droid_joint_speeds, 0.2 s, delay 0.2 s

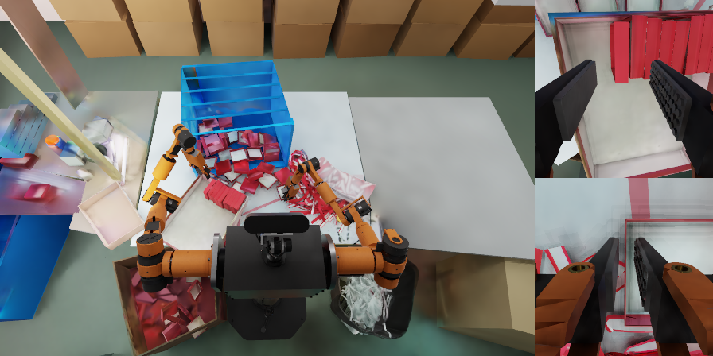R joints 144 -88 -131 -52 43 93 -77, 470 -109 24, -4 17 -98, 96 29 1, 13. L joints -134 -76 123 -101 -52 125 -19, 482 310 294, -9 -13 -99, -54 -83 16, 43. Camera -169 41 1507, 46 -3 -89, -2 -100 2

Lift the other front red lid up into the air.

[-0.06, 0.05, 0.00, -0.17, -0.03, 0.02, 0.05, 1.00, 0.00, 0.00, 0.00, 0.00, 0.00, 0.00, 0.00, 0.40]
